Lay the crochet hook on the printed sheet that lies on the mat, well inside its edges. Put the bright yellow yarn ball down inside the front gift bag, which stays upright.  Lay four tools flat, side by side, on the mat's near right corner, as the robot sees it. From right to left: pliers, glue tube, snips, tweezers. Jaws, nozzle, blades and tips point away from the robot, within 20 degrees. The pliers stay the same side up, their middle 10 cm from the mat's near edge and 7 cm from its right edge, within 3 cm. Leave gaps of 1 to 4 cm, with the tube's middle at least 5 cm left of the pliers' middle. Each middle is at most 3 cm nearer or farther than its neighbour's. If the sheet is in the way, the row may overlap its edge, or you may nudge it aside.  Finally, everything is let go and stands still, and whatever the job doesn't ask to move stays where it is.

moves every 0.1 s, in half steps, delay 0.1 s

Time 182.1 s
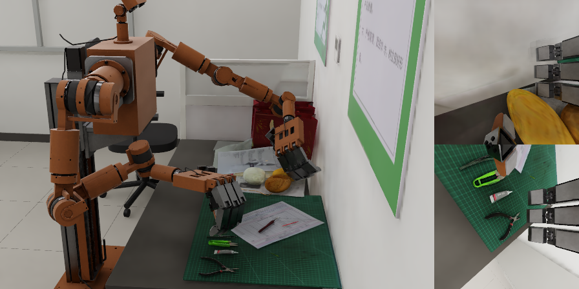C520 R498689599500600499497501600054e377673595 L579701740556571543558504418075e503618792

L500510500
L500508500
L500506500
L500508500
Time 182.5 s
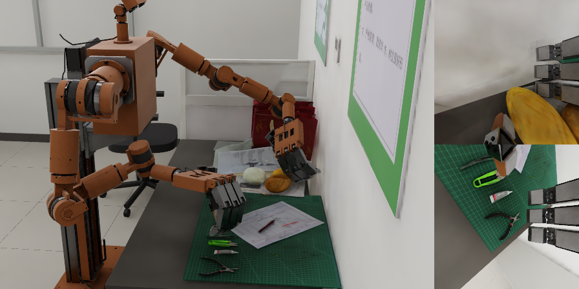C520 R498689599500600499497501600054e377673595 L579703740556571543558504418075e504618791

L500508500
L502506500
L502506500
L500506502
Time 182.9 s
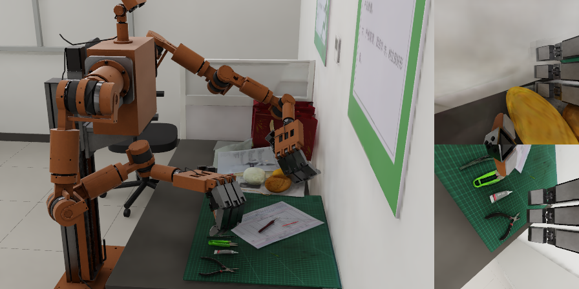C520 R498689599500600499497501600054e377673595 L579703740556571543558504418075e504618791

L500506502
L502506500
L502506500
L500508500
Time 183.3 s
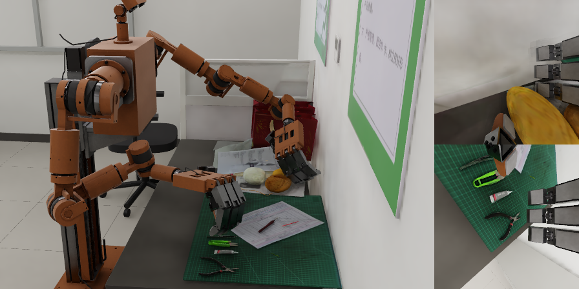C520 R498689599500600499497501600054e377673595 L579704740556571543558504419075e504618791

L502508500
L500508500
L500506500
hold
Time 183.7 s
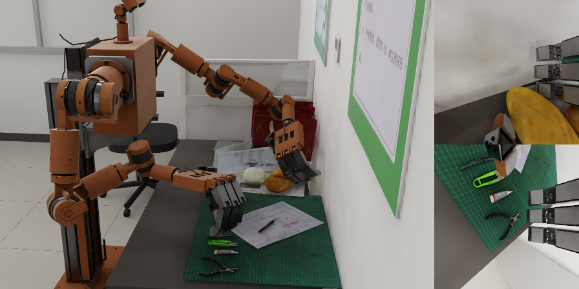C520 R498689599500600499497501600054e377673595 L580705740556570543558503419075e504618791

hold
hold
hold
L500502500500500500479
L500502500500500502479
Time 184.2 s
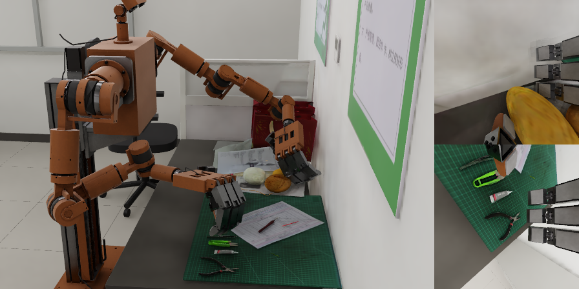C520 R498689599500600499497501600054e377673595 L579705740556570543558504419063e504618791

L502500502500500502489
L502498502500502500484
hold
hold
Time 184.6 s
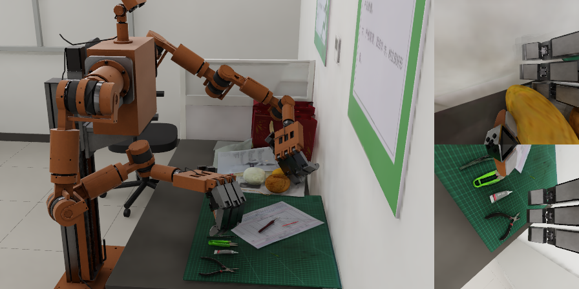C520 R498689599500600499497501600054e377673595 L579705740556570544558504419039e504618791

hold
hold
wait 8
L500490502
L502480504
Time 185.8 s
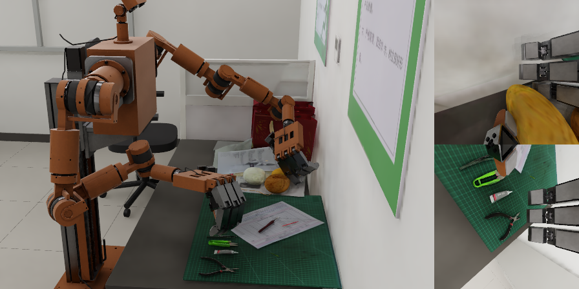C520 R498689599500600499497501600054e377673595 L579705740556570543558504418039e504617791

L502474504
L502470504
L500470504e519438576
L500470504e519432584
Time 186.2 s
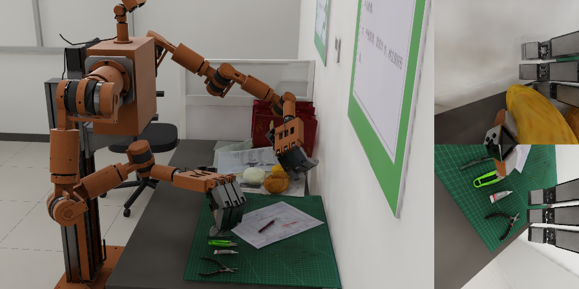C520 R498689599500600499497501600054e377673595 L578701740555572542557505418039e505615793

L503466512e511446549
L505474506
L500476504
L498474502
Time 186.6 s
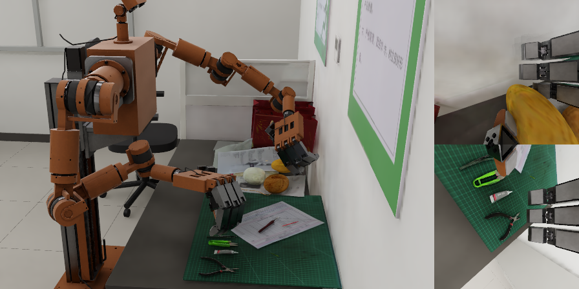C520 R498689599500600499497501600054e377673595 L578695741556571543557504418039e508605803

L498470502
L496470502
L498470502500502500500
L498470502
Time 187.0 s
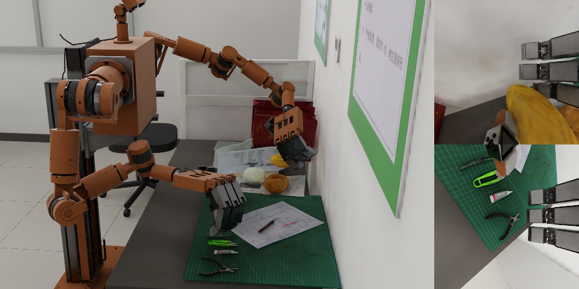C520 R498689599500600499497501600054e377673595 L578689741556571542557504418039e508599808

L496474500
L494474501500502500500
L494474501
L492472499500504498500
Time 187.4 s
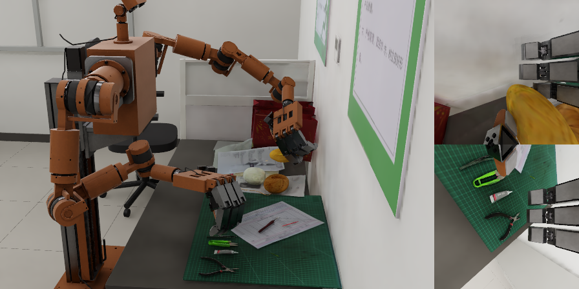C520 R498689599500600499497501600054e377673595 L576683741556572541556504417039e508595810

L496484500
L500496502
hold
hold
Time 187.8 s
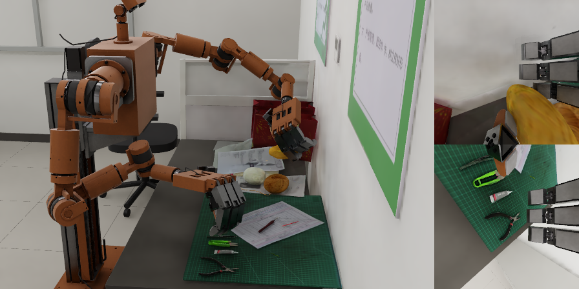C520 R498689599500600499497501600054e377673595 L576681741557571540554504416039e508592812

hold
L490500497
L477500492500504500500
L473500491500506502500
L485498496
L483498496500504500500
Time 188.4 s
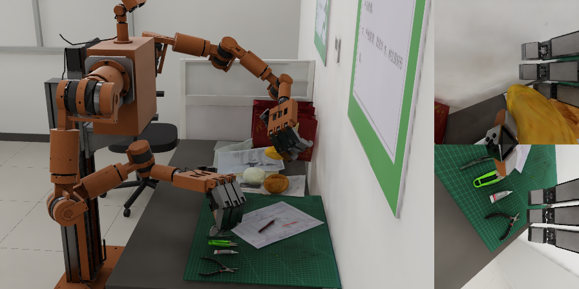C520 R498689599500600499497501600054e377673595 L571681740558572539552504415039e508591814

L477500492
L473500491500506500500
L475500493500506500500
L475500491500506500500
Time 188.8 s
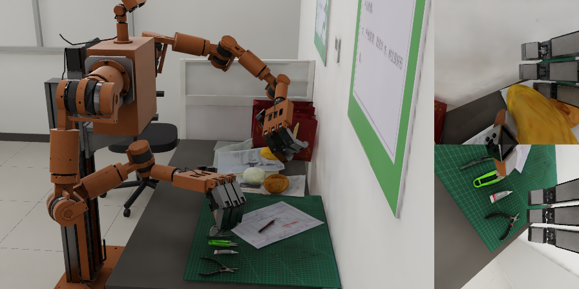C520 R498689599500600499497501600054e377673595 L567681739559571537549505413039e507590817

L475500493500506500500
L473500493
L481500494500504500500
L483500494
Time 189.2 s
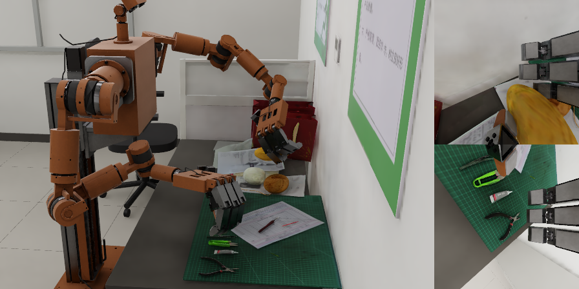C520 R498689599500600499497501600054e377673595 L561682737560572535546505411039e507589820

L477500492500504500500
L473500491500506500500
L475500491500506500500
L473500491500506500500
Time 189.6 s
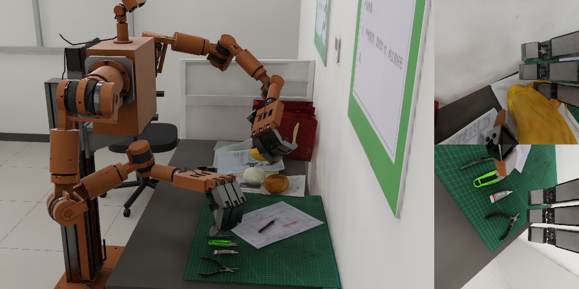C520 R498689599500600499497501600054e377673595 L556682735562572533543505410039e507589821

L473500493500506500500
L475500493500506500500
L479500492
L477500492500504500500
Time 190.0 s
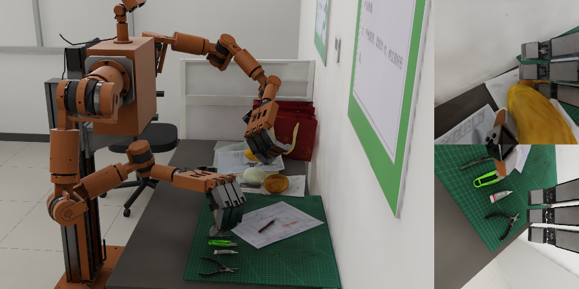C520 R498689599500600499497501600054e377673595 L551682733563572530539505408039e506589823

L475500493500506500500
L473500491500506500500
L475500491500506500500
L475500491
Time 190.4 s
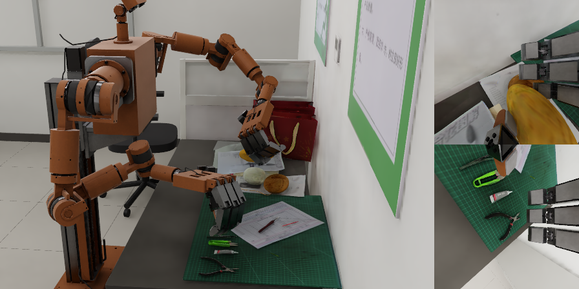C520 R498689599500600499497501600054e377673595 L545682732564572528535505406039e506589824

L473500491500506500500
L473500493500506500500
L479500494
L479500492500504500500
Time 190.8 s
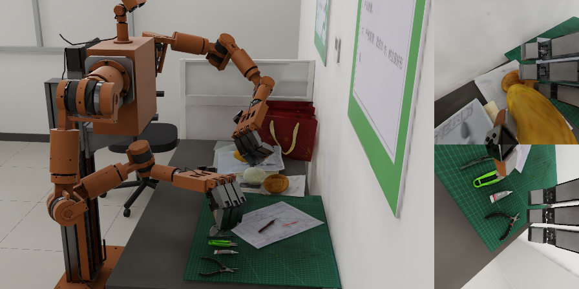C520 R498689599500600499497501600054e377673595 L540682730565572525531505405039e506589825

L477500492500506500500
L473500491500506500500
L473500491500506500500
L473500491500506500500
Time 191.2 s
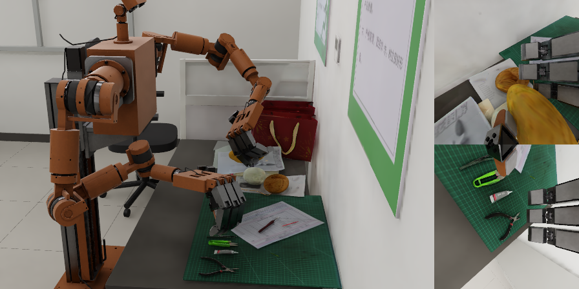C520 R498689599500600499497501600054e377673595 L535682728566572523528505404039e505589826

L473500491500506500500
L475500491500506500500
L479500494
L479502494500504500500
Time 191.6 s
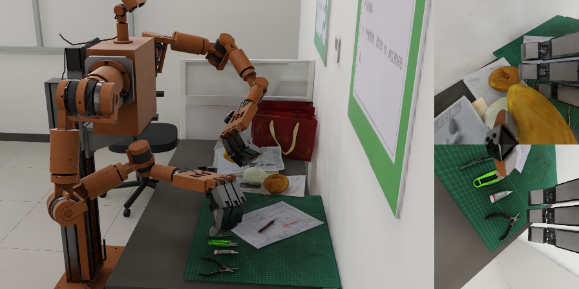C520 R498689599500600499497501600054e377673595 L529681726567572520524504403039e505589826

L475504493500506500500
L473506491
L473506491500506500500e500514504
L473504491500506500500e500516504
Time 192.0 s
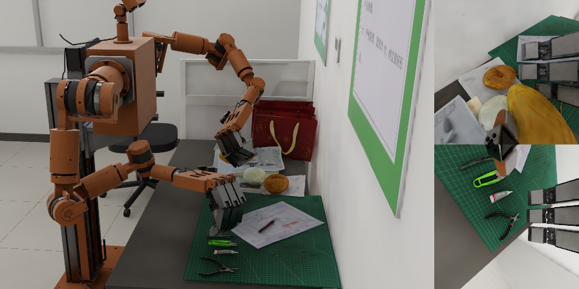C520 R498689599500600499497501600054e377673595 L524682725568572517520505402039e505589826

L473506491500506500500
L473504493500506500500
L479504494
L479506494500504500500
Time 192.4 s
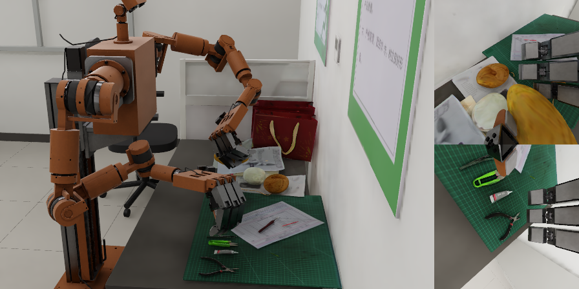C520 R498689599500600499497501600054e377673595 L519682723568572514516504401039e505591826

L477508492500506500500
L475508493500506500500
L473508491500506500500
L473508493500506500500
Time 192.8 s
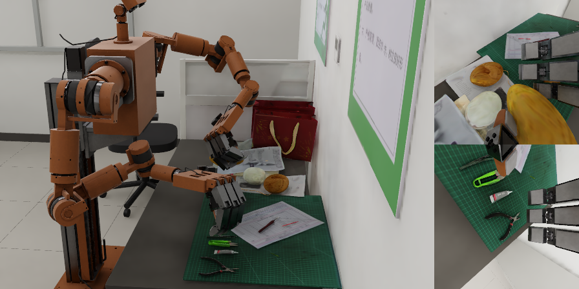C520 R498689599500600499497501600054e377673595 L514684721569572512512504401039e506592826

L473508493500506500500
L473508491500506500500
L479506492
L479506494500504500500e500516502
